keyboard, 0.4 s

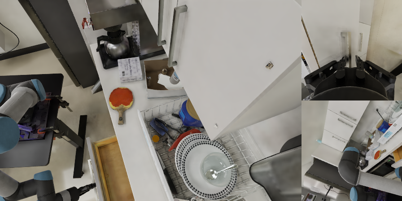R -323 1196 66, 61 70 38, -66 71 -24, 31. Camera 1076, 0 89 46, 100 0 0

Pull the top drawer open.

> a22 s9 x1
